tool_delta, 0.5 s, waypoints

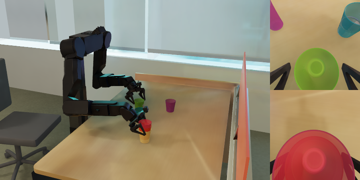R 58 758 1423, 70 71 -13, -19 0 -98, 96. L 28 761 1858, 47 71 -52, -75 1 -66, 99. Camera 836, 0 34 94, 100 0 0

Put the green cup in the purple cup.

R500500500500499499502 L501502500500500500466
